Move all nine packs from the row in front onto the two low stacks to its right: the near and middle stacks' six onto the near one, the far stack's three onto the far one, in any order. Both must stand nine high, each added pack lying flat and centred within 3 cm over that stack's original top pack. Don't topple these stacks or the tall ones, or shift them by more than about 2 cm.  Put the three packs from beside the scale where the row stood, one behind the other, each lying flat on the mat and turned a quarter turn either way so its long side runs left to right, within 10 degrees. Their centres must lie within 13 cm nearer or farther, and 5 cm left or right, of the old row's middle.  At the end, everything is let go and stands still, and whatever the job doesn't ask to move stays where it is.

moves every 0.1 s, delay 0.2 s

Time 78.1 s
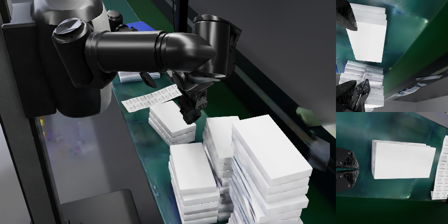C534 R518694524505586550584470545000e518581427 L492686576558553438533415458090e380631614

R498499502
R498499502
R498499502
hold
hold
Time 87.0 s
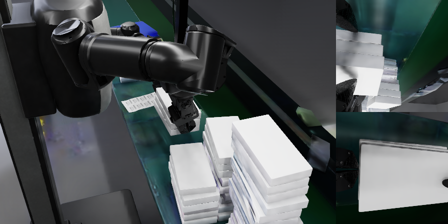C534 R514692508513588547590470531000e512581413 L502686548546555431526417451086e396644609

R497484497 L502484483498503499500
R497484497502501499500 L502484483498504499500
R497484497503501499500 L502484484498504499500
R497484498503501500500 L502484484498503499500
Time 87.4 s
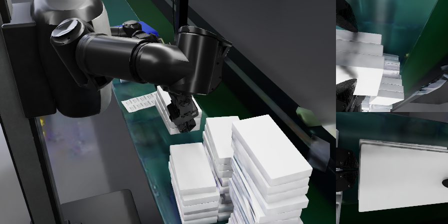C534 R513687503514588546591471528000e508579407 L503681543544555429525417450086e399644610

R497484497502501500500 L501484483498503499500
R498484497502501499500 L501484483498503499500
R498487495 L501487481498503499500
R499490493502501500500 L501490479498503499500
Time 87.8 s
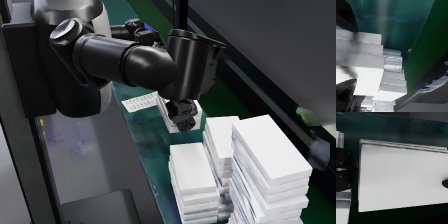C534 R513683499516588546592470525000e503578401 L504677540542555428523417450086e402644610

R499492492 L501492478497502499500
R500492493 L501492479497502499500
R499492493502500499500 L501491478498503499500
R499492492503501499500 L502491478498503499500
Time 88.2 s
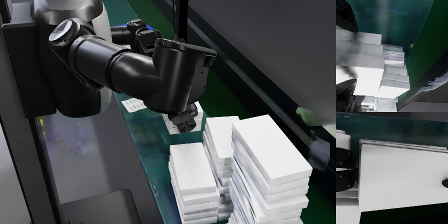C534 R513681493516588545593471523000e496579394 L505675534541555427522417449086e405645609

R499492492 L501491478498502499500
R498492494e478512484 L500492479498502500500
R498494494502500500500e477515486 L500493480498502499500
R499494493 L501494479498502499500
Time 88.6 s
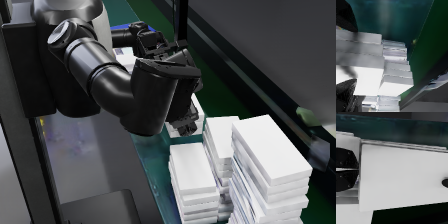C534 R514680487517587545593470522000e486585386 L506673529539555426521417449086e408648607

R499496492502501499500 L501495478498502500500
R499496493 L501495479498502499500
R497496493 L501496479498502499500
R496497492 L500496479
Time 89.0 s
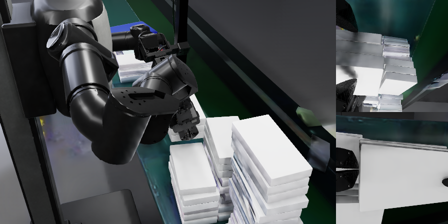C534 R514679482519587545593470521000e476594380 L506673523538555426520417449086e410650605

R496498493 L501496479
R497498492502500501500 L501496479
R497497492 L500496478498502500500
R498497492 L500495478498503500500
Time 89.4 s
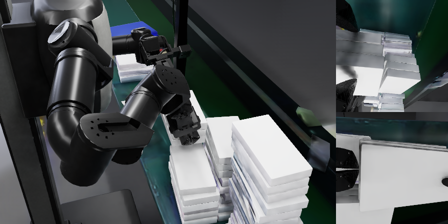C534 R515679476519587545593470519000e461604377 L507673517538555426520416449086e412652601

R497498492 L500496478498502499500
R497498492502500499500 L500496478
R497498491 L499496478498502500500
R497498491 L499496477498503500500
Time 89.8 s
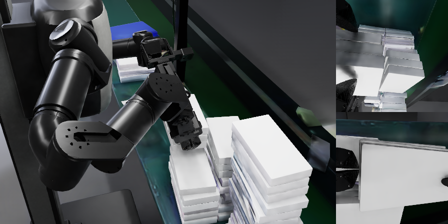C534 R515679470520587545594470518000e451607376 L509673511538555425519416448086e415654597

R498498491 L500495478498502500500
R498498492501499500500 L500495478
R497498492 L500496478
R497498492501500500500 L500495478498502499500
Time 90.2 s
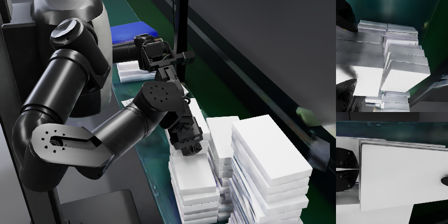C534 R516680464520587545594469517000e442607376 L509674505536555425519417448086e418656594

R497498492 L500496478498503499500
R498498492 L501495479498502500500
R498498492 L500495478
R498498492 L500495478498502500500
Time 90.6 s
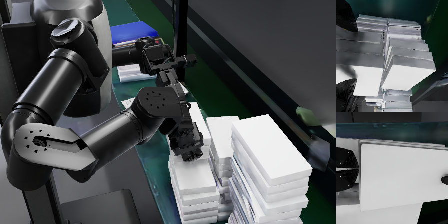C534 R516680458521587544594469516000e436607377 L510674499536555424518416448086e420658590

R497498492502499500500e485505504 L500496478498502499500
R498498493e486505504 L500496479498502499500
R499498498 L499495484497502500500
R499497499501499499500 L499494485
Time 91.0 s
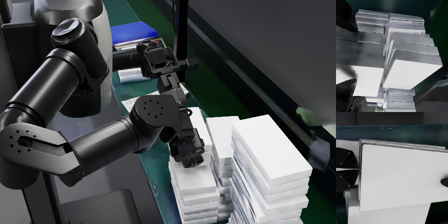C534 R516680452520587545594470515000e431608378 L511674493535555424517417448086e422659586

R498497498 L500494484
R498498496 L500494482
R498499497501499500500 L499494483
R497499498 L499495485
